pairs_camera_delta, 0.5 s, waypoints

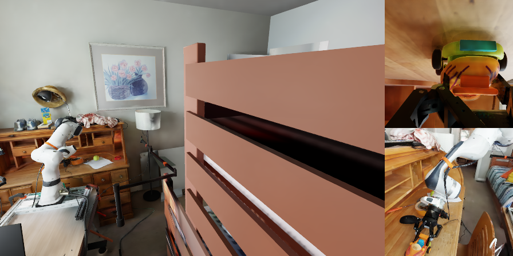R -1515 417 2058, -79 61 -4, 25 26 -93, 58. Camera 1016, 0 -96 -28

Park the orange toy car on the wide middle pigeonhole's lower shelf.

position x=+6 y=-61 z=+15 rotation rx=+0.2 ry=+11.9 rz=-7.9 grip=-40
